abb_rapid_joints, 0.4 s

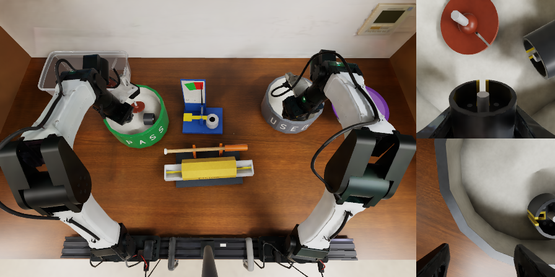R joints -7 116 97 -64 -7 -25, 418 -276 122, 13 11 -98, 34 -94 -6, 53. L joints 7 110 89 -59 3 35, 404 289 122, 17 -4 -98, -48 -87 -5, 43. Camera 43 1 785, 39 1 -92, 1 -100 0
T_ROB_R: MoveAbsJ [-6.7,116.2,96.9,-64.4,-6.8,-25.5], vmax, fine, tool0;
T_ROB_R: g_MoveTo 53.1;
T_ROB_L: MoveAbsJ [7.0,110.3,89.0,-58.6,2.8,35.4], vmax, fine, tool0;
T_ROB_L: g_MoveTo 43.3;

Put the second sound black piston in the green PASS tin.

T_ROB_R: MoveAbsJ [-11.4,120.1,102.4,-64.2,-6.9,-53.8], vmax, fine, tool0;
T_ROB_R: g_MoveTo 54.5;
T_ROB_L: MoveAbsJ [7.4,114.9,87.9,-58.7,2.5,33.2], vmax, fine, tool0;
T_ROB_L: g_MoveTo 32.0;
